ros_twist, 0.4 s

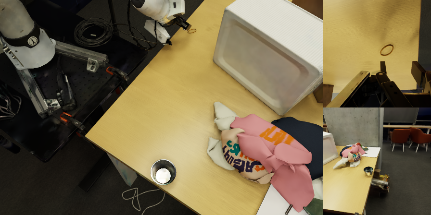R 383 521 51, 16 68 -71, -97 23 0, 45. Camera 796 -225 751, -30 41 -86, 81 59 0

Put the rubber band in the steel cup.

twist: {linear: {x: 0.000, y: 0.000, z: -0.002}, angular: {x: 0.00, y: 0.00, z: 0.00}}
gripper: {position: 0.045}
